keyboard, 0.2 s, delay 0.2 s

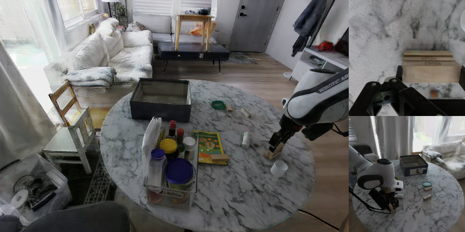R 473 531 506, 0 100 -1, -85 0 -52, 75. Camera 583, 3 61 79, 100 -6 0

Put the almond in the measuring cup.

> w1 z13
